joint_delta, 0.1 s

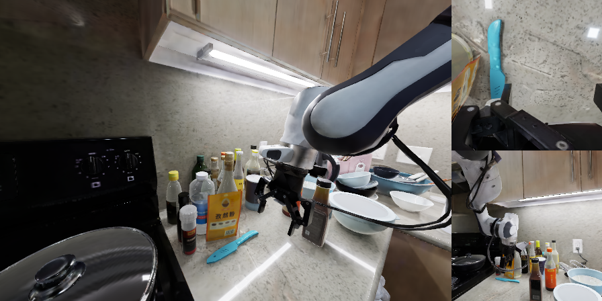R joints -30 16 37 -123 1 142 -90, 583 94 124, 8 17 -98, -99 -10 -10, 88. Camera 378 394 393, 81 -54 -21, -55 -84 3

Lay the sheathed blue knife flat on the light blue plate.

R536572449547598540402501
